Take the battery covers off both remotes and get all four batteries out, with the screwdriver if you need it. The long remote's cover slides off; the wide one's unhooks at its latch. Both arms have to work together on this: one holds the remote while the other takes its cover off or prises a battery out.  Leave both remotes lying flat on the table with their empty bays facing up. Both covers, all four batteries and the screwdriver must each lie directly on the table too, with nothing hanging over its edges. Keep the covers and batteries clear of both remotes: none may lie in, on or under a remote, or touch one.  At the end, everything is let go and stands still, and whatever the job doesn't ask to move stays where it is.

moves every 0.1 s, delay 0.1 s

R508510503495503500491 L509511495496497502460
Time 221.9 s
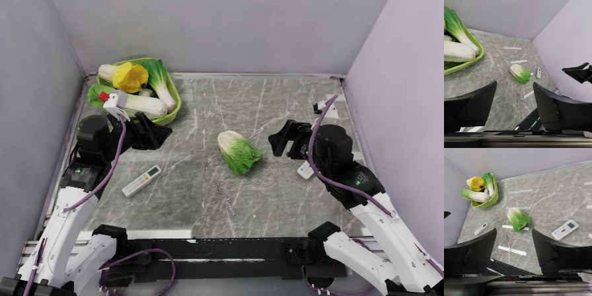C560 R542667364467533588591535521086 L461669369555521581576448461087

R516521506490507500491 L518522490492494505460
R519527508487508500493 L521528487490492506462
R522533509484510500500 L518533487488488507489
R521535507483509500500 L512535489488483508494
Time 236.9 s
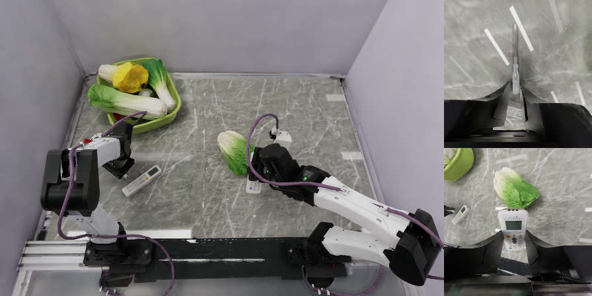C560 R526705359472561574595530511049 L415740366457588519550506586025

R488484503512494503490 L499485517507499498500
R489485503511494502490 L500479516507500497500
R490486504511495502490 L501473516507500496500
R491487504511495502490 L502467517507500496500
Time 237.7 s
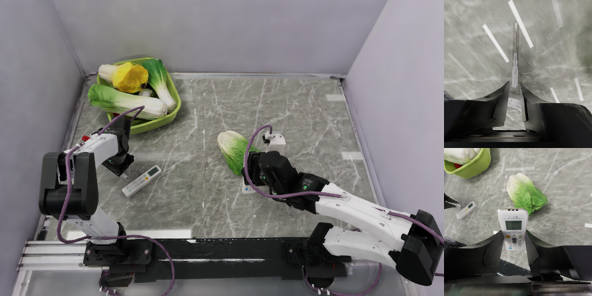C560 R521703357463552577592528526049 L417735366462591517551505586026

R477480498519487503490 L523463506502501478540
R476477498520486504490 L528463505501502475540
R475474500521486505490 L531465502501503473540
R475472501522486506490 L532465500501503472514
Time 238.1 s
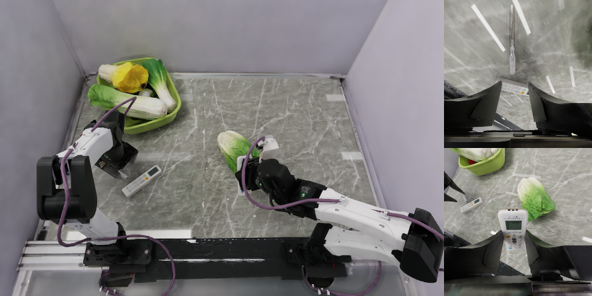C560 R516703353453543577588524541049 L423729364480597513550499586066

R474471499522485506490 L533464500501503471509
R473471498522485506490 L533463501501503471500
R472470497522484506490 L533462502502504471500
R470470495521483506490 L533463501501504471500
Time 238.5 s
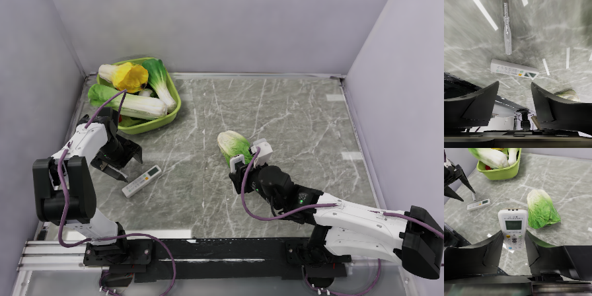C560 R511700351442530576582517555049 L432723361506600506548492587077

R470472494521482506490 L534464500501505471500
R470473493521482506490 L534464500501504471500
R470472492521481506490 L534465499500504470500
R470471491521481506490 L533466499499504469500
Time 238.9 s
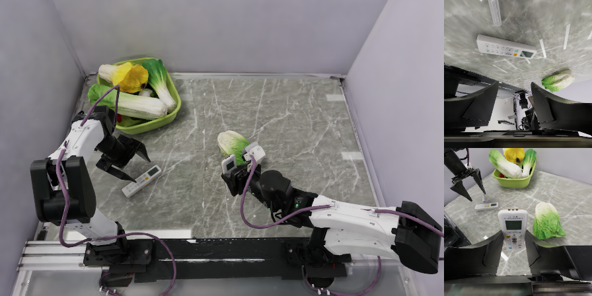C560 R504698349431517570572508569049 L442716357534594500546483587077

R469469490521481506490 L533466499500504469500
R470469489522481507490 L533465499500504469500
R471470488522480507490 L534464499501503469500
R472471487522480507490 L534464499500503468500
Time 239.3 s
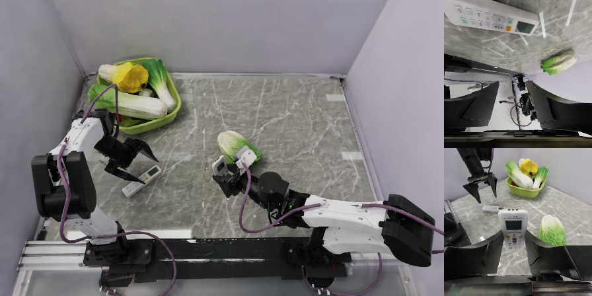C560 R498695347422508562562499579049 L449711354554584494544479587077

R472469487522480507490 L534464499500503468500
R472468487522480507490 L535464497500503467500
R473468487522481507490 L535464496500503467500
R473466487523481508490 L536464494499503467500
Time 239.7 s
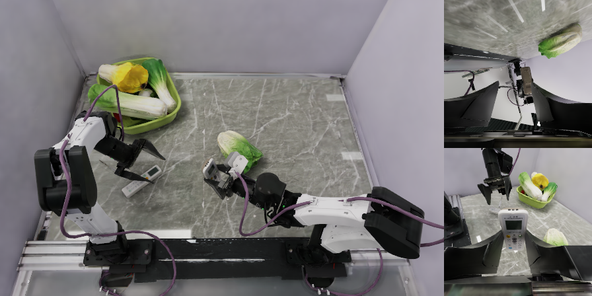C560 R491695343413500549548488587049 L457704353573567489538473588077

R480466490519485508490 L527471496500501474500
R481463491518486509490 L524472496500501476500
R482460492517487510490 L522473498500500477500
R481461493517487510490 L522473498500500477500
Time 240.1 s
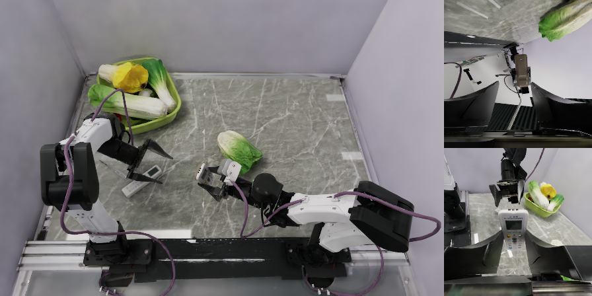C560 R487695340407496536536478590049 L464699350585550485534469589077

R484464495515490509490 L517478499500500481500
R486464496514491509490 L514479500501499483500
R488464498513492509490 L512480501502498485500
R487464498513492509490 L512481501502499485500
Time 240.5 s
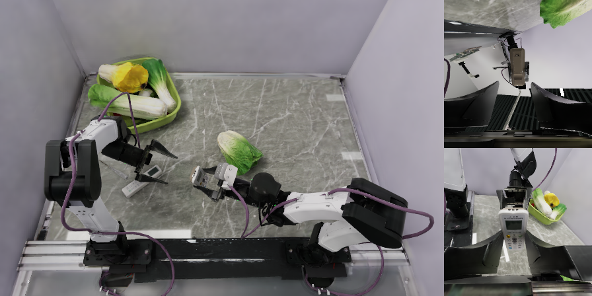C560 R484693338404492527528471591049 L469696348591537482531467589077

R488466499512493509490 L512482501501499486500
R489467500512493509490 L512482502501499486500
R490468500511493509490 L511482502501498486500
R491468500511494509490 L510483502502498487500
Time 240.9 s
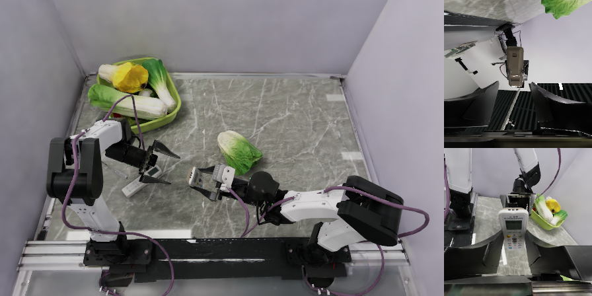C560 R482692337403490522524468592049 L471694347593530480530466589077

R493469501510495508490 L507485503502498489500
R494469501509497508490 L505486504502498491500
R495470502508497508490 L504488505503497493500
R496471503507498508490 L503488505503497494500
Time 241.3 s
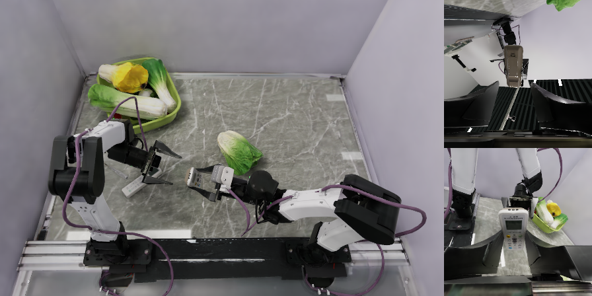C560 R481691336402489519522465591049 L472693347595525480528466590077

R496472503507498508490 L503489505503498494500
R496472503507498508490 L503489505504498495500
R497475503506499507490 L503490504503498495500
R498484501504499505490 L502492504503498497500
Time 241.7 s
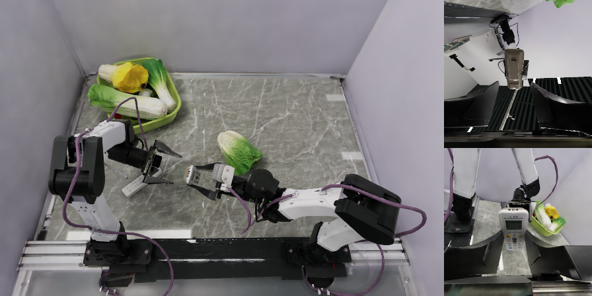C560 R480687337403485517522463590049 L473692347596522481526465590077

R500494500 L501494503503499498500
L500496502503500499500
R500502500 L500497501
R500504500 L500497501
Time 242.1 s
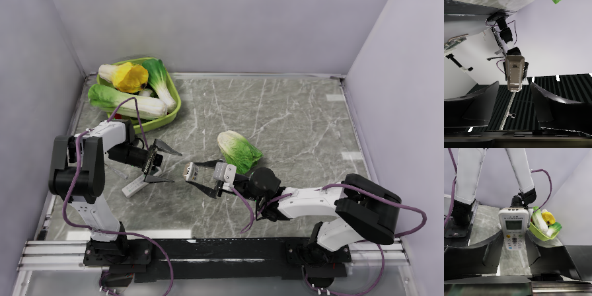C560 R480684337403480516523461589049 L473691348596520482524464590077

R500504500 L500498501
R500504500
R500504500
R500503500
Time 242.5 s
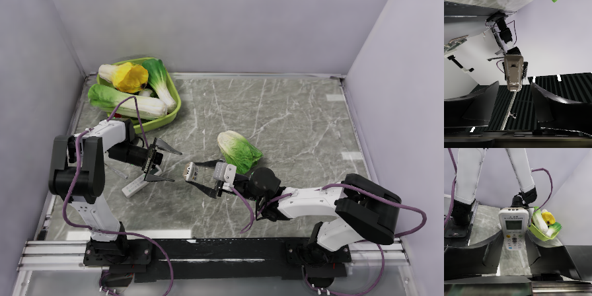C560 R480684337403480516523461589049 L473690348596520483524462590077

R500503500
R500503500
R500503500
R500503500
R500503500
R500503500 L508499495501500501500
R500502501 L514498492502499502500
R501502501 L518497490502499502500
L513501494
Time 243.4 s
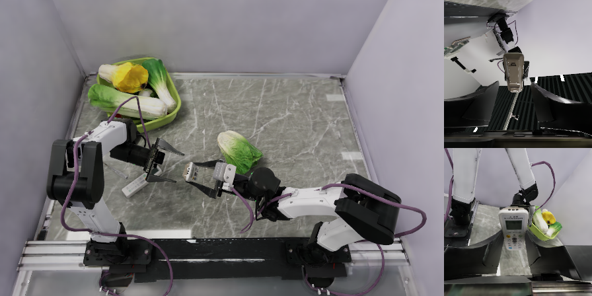C560 R480684337403481516522461589049 L476688345596523482527458587077

L512506501496497500500
L511511505494496500500
L512511503494497499500
L511507502496497498500
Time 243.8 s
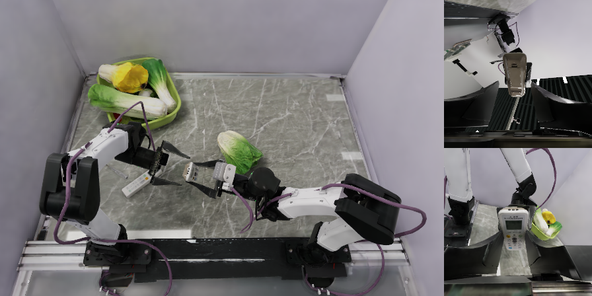C560 R480684337403481516523461589049 L479689344595524482527459587077

L510505504497497498500
L509506504497497498500
L509507503497498498500
L507506503497498498500
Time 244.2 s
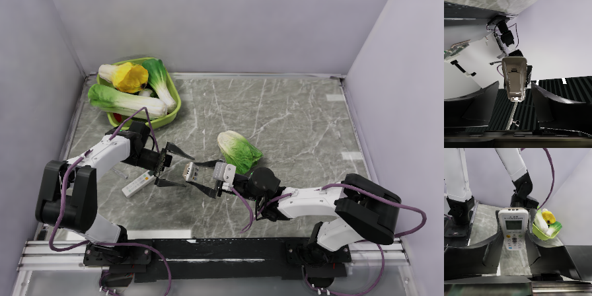C560 R480684337403481516523461589049 L482689344595525483526459587077

L504505503497499498500
L502504503497498498500
L501504502498499498500
L500504501498499498500
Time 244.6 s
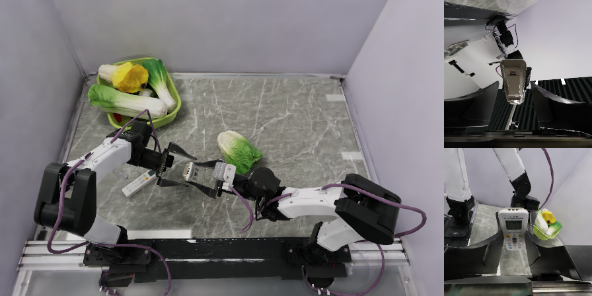C560 R480684337403481516523461589049 L484690344596525484525460588077

L500504500498499498500
L500504499498499498500
L500503500
hold
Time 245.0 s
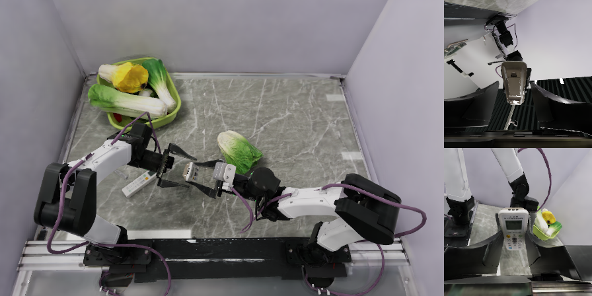C560 R480684337403481516523461589049 L484691344596523484524461589077

hold
hold
hold
L500500499500500500462
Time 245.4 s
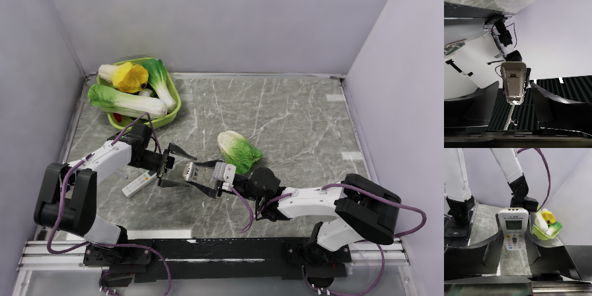C560 R480684337403481516523461589049 L484691344596522484523461589077

L500500499500500500462
L500500499500500500471
L500500499500501500490
L500500499500501500490
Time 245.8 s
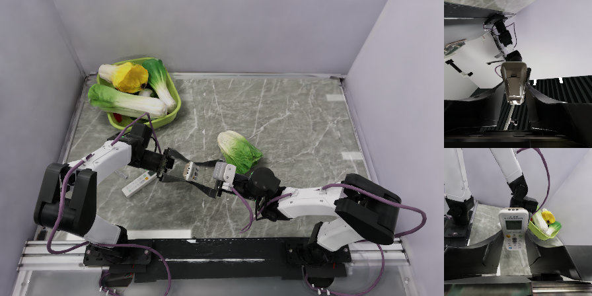C560 R480684337403481517523461589049 L484691344596522485523461589049

L500500500500500500491
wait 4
R500501499500500499525
R500501499500500499525
R500500500500500500521
hold
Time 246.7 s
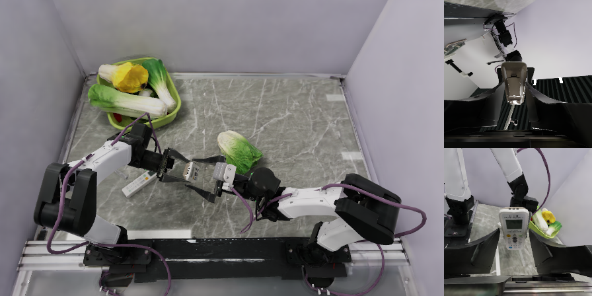C560 R480685337403481517523461589073 L484691344596522485523461589049

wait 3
R509501498
R519503496
R532507491500501500500 L505514500503502508490
R539506489499502501500 L510528501507504515490
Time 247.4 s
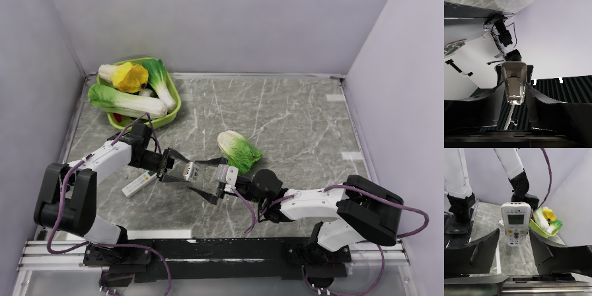C560 R484687336403483518523462589073 L484691344596522484524461589049

R533510486496506501500 L515541502510506522490
R524517484492510500500 L516550505513506526490
R517525485488514498505 L515549510516505528490
R515531485485517497505 L514546512519505528490
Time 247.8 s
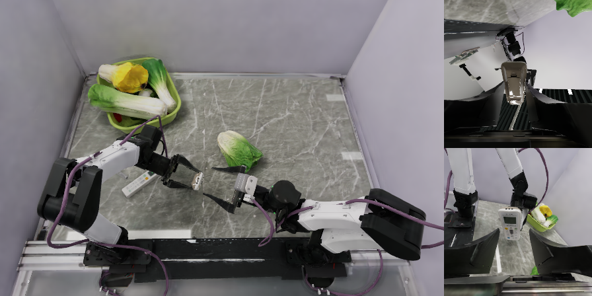C560 R493689331404481522527464589073 L488700341590538478537462585049

R518532490485520497500 L512541514520505528490
R520531494485522497500 L511538515520504528490
R520531497485523497500 L509536515519504529490
R521530498485524498500 L509533514520504529490
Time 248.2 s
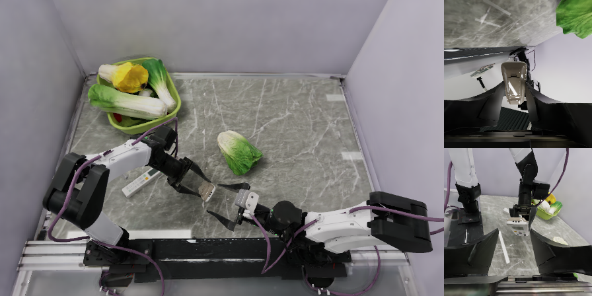C560 R496697323407488535536473589077 L493710340576561478553461575049

R521530499486524498500 L508532515519504529490
R521533499486524497500 L506531514519503530490
R520533501487524497500 L504531514518502530490
R520531502487524498500 L504530514518502530490
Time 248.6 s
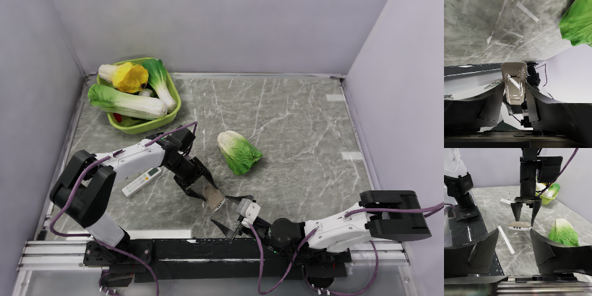C560 R500706319415498552552483584077 L498719340556581484570464561049

R520532503487524498500 L503530515518501530490
R519532503487523498500 L503529516519501530490
R517532502488523498500 L502528516519501530490
R515531501489522498500 L502527516520501530490
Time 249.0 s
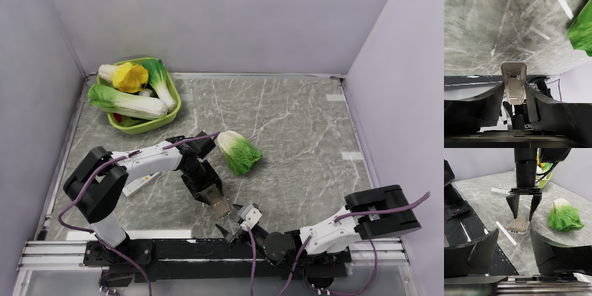C560 R504714319424506565564489576077 L501726339537593491581473552049

R512529500489521498500 L502525517520501530490
R512528499489521498500 L501525517521501529490
R513528500490520497500 L499522518520500527490
R514527500492518496500 L497519518519500524490
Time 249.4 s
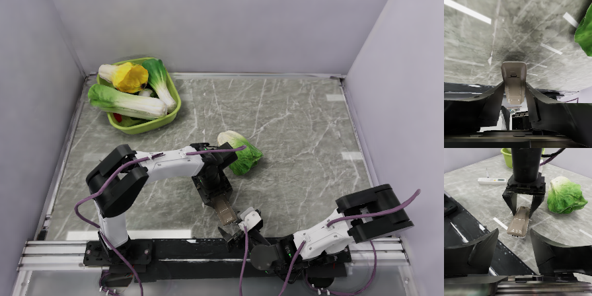C560 R506723318437517576577498564077 L505734338512599503590488541049

R515525501494516495500 L495515519517499521490
R514517503497512496500 L494509519514498516490
R512512503499511497500 L493507518511497511490
R511509503500510498500 L492505517510497508490
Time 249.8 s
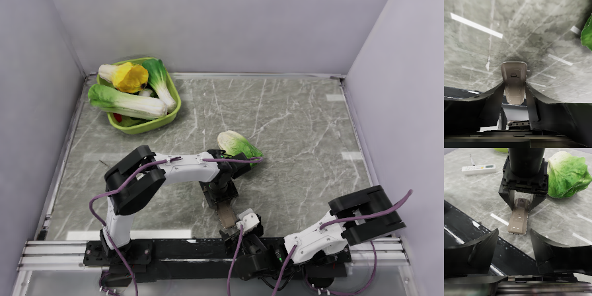C560 R508729318446525580583500556077 L506738338500599510592496538049

R508508501500509498500 L493506515509497507490
R507507501500508498500 L494508514508497507490
R507506502501508498500 L494510513508497507490
R507505502501508498500 L495511513508498507490
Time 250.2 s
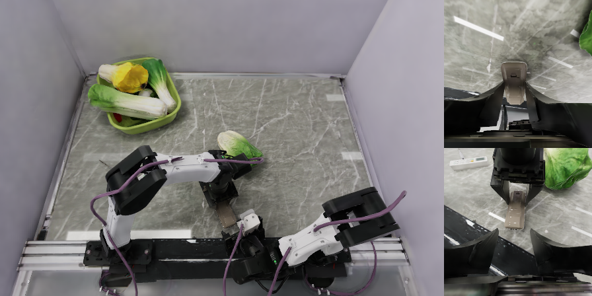C560 R510733318452530583587501550077 L506738339498599512592497539049

R505502502502506498500 L495510513507498506490
R504499502503504498500 L495510513507498506490
R503497502504503498500 L495509513506498506490
R501496502504502498500 L495509513506498506490
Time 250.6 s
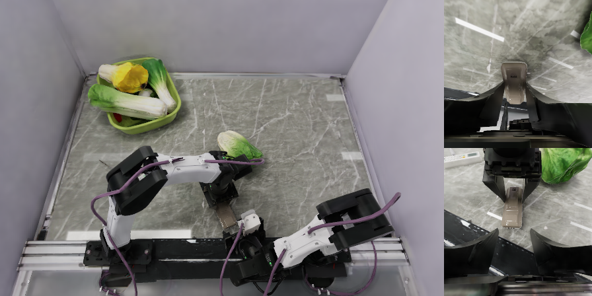C560 R511735318456532584589502546077 L506738339497599513592497539049

R500495501504501498500 L495509514507498506490
R500495501504501499500 L495508513506498505490
R500495501504501499500 L495505512506498504490
R500496502504501499500 L494505511506498504490
